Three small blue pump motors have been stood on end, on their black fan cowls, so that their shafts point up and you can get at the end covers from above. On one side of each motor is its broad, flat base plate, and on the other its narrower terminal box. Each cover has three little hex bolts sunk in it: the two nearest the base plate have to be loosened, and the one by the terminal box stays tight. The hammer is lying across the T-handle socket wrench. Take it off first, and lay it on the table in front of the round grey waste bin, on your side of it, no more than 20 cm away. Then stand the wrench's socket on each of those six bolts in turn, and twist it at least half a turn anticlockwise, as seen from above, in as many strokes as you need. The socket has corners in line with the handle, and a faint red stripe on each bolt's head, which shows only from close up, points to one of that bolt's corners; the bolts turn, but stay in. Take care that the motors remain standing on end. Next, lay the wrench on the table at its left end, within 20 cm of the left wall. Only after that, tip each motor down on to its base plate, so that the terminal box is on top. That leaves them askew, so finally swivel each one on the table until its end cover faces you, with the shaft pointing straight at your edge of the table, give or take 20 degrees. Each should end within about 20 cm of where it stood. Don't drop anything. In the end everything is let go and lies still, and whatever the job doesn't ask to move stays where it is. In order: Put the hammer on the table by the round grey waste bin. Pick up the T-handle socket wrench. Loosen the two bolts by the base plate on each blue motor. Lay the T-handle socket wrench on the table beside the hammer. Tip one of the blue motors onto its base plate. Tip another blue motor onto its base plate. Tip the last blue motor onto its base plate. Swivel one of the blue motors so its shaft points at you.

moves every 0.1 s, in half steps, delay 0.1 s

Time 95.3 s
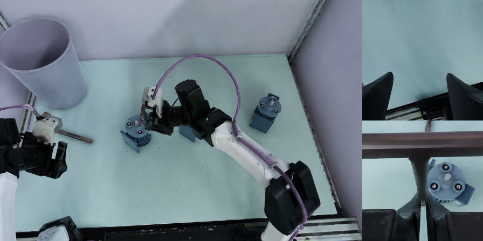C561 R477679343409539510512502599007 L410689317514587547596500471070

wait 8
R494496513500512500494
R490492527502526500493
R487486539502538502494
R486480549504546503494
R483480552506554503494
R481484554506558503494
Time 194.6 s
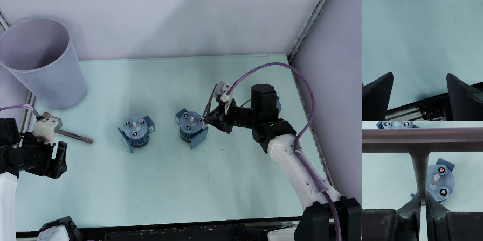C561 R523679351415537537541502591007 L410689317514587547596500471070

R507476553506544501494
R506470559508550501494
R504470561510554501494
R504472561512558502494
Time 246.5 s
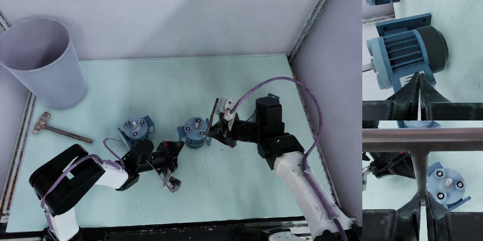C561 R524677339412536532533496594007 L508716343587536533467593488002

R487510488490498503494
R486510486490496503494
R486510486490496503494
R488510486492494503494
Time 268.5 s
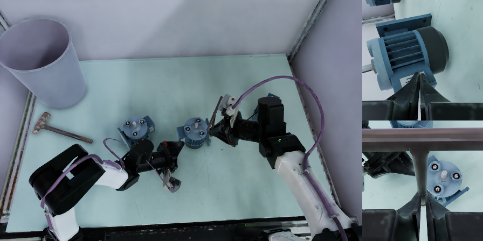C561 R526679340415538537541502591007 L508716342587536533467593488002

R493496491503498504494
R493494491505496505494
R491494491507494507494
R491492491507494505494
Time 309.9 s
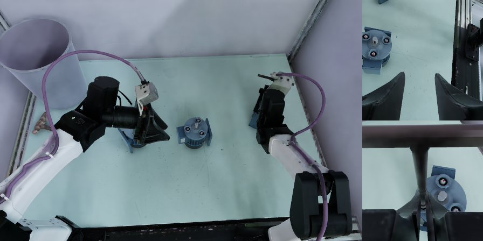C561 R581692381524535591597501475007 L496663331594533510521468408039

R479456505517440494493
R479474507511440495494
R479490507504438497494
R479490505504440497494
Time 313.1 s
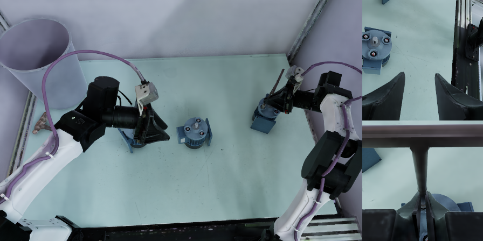C561 R579691378416530546550506587007 L496663331594533510521468408039

R487384490527500495494
R483406480518508498494
R481434473510518499494
R482460467502530502493
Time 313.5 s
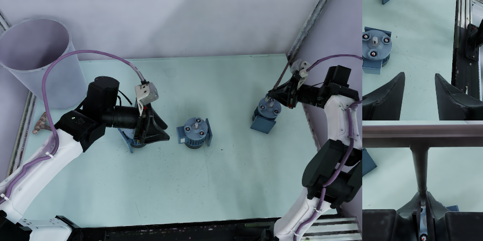C561 R579681377420529552554497584007 L496663331594533510521468408039

R485470474500536502494
R490468485500540500493
R493464491502540500494
R491464495504534499493
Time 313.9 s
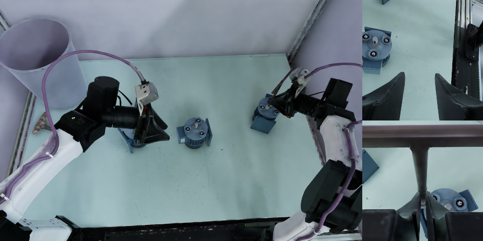C561 R579682371432533565570502572007 L496663331594533510521468408039

R490466499506522501494
R490470499506520501494
R491476495504522501494
R486480486502524500494
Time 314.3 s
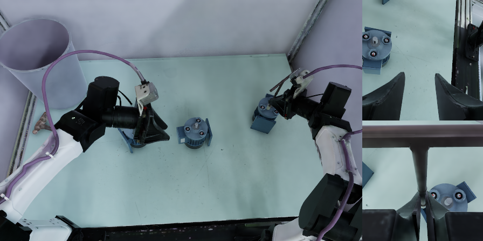C561 R579682370441535573579503562007 L496663331594533510521468408039

R484474486504524499494
R487466494508516497493
R490468501508508497494
R492472503508504499494
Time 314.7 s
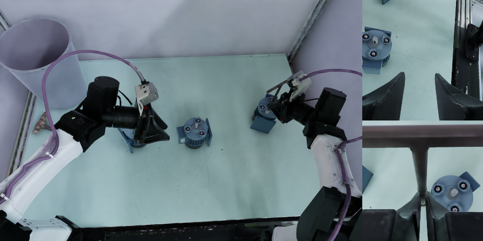C561 R578681368450537578585503553007 L496663331594533510521468408039

R490478503508500501494
R488476502508498501494
R486476500510496499494
R486478500510496499494
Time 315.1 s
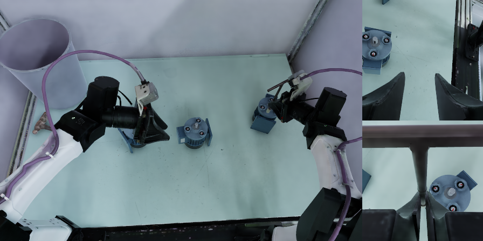C561 R579681368451537579585503552007 L496663331594533510521468408039

R490480499508496499494
R494486499506498501494
R498494500
hold
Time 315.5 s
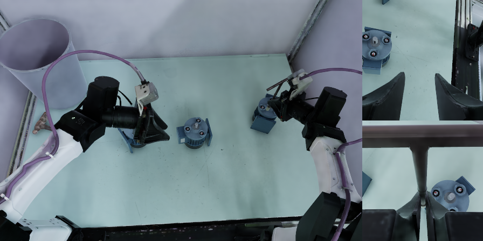C561 R578678368451534580585500552007 L496663331594533510521468408039

R496504497
R496504497
R496504497
hold
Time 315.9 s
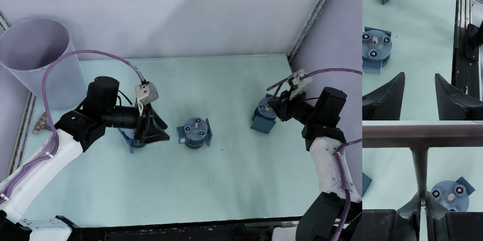C561 R578678368451534580585501552007 L496663331594533510521468408039

hold
hold
hold
hold
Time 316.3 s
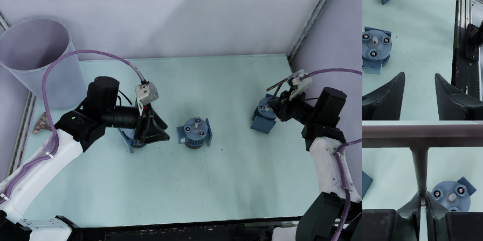C561 R577678368450534580585501553007 L496663331594533510521468408039

R509496507498512500494
R517490512498526500494
R526486518498538498494
R536480521500548498493
R537476523503556496494
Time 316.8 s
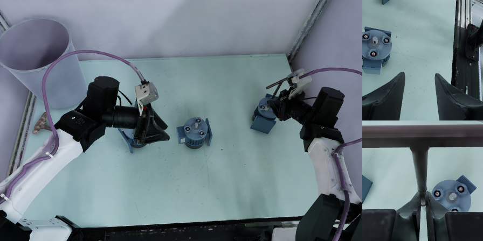C561 R577678369457535583589503545007 L496663331594533510521468408039

R539476523504562497494
R535482523503566496494
R538486521503568496494
R542490520503572496494
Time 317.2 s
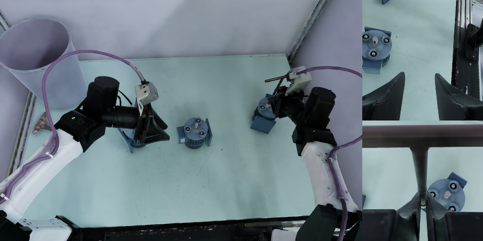C561 R578676371477536590597502524007 L496663331594533510521468408039

R546492518504572497493
R546492516504574497494
R547488514505574495494
R547488514505574495494
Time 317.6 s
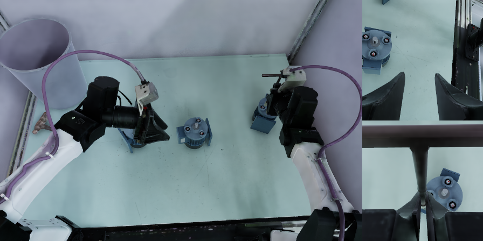C561 R578677373501538593600501498007 L496663331594533510521468408039

R547488514505574495494
R546490516505574495494
R546488518505574495494
R544482518505574495494
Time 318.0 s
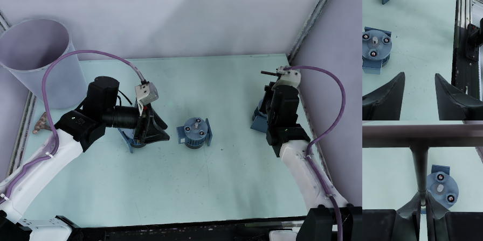C561 R579679374525538589596500472007 L496663331594533510521468408039

R543482514503574494494
R543484508503574494494
R542490503501574494494
R539498495499574492494
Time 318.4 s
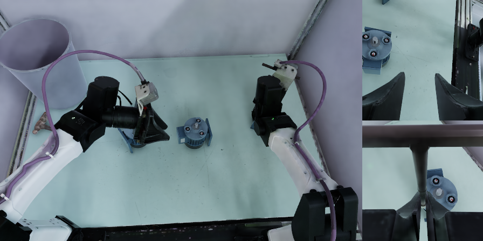C561 R580678377548537580586501449007 L496663331594533510521468408039

R537502493499574492494
R531500496505570495494
R526498499511568495494
R525500493517560496494
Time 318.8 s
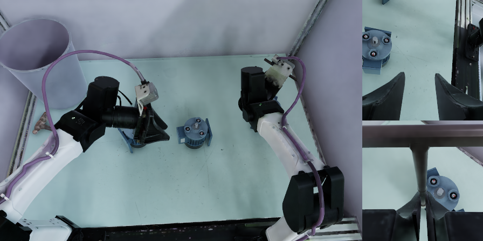C561 R580679380565537566570504428007 L496663331594533510521468408039

R526504487519554496494
R527516475511542491494
R530520474506534489494
R527512477500526486494
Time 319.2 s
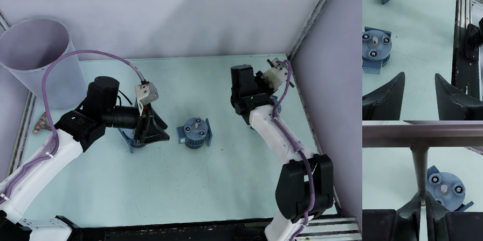C561 R580681380574535558557513419007 L496663331594533510521468408039

R525520477492520483494
R523532477486518482494
R523538477480516481494
R523538477480514481494
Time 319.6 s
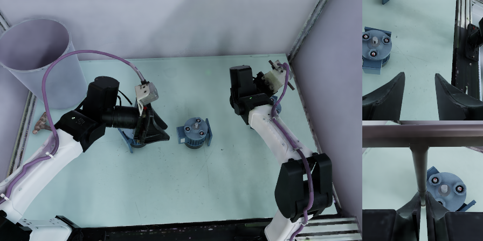C561 R580682380575535556555515418007 L496663331594533510521468408039

R523534477481514479494
R523528477483514480494
R525530477483514480494
R523536477481514479494
